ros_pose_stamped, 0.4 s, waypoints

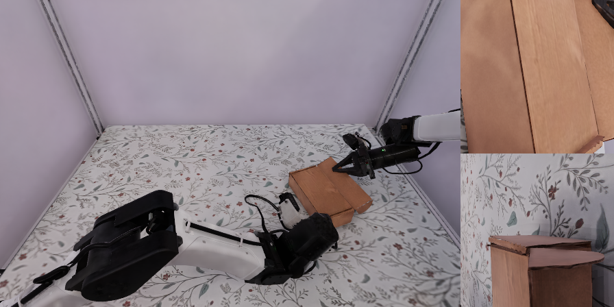R 436 -289 77, 12 86 -49, 15 -50 -85, 1. L 267 -205 54, 73 -58 -36, 0 -52 85, 39. Camera -91 8 578, 77 2 -64, 2 -100 -2
right_pose: {position: {x: 0.4355, y: -0.2892, z: 0.0771}, orientation: {x: -0.862, y: -0.035, z: -0.093, w: 0.497}}
right_gripper: {position: 0.0008}
left_pose: {position: {x: 0.2673, y: -0.2046, z: 0.0542}, orientation: {x: 0.800, y: 0.195, z: 0.347, w: 0.449}}
left_gripper: {position: 0.0391}

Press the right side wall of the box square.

right_gripper: {position: 0.0000}
left_pose: {position: {x: 0.2661, y: -0.2039, z: 0.0281}, orientation: {x: 0.804, y: 0.191, z: 0.345, w: 0.445}}
left_gripper: {position: 0.0385}
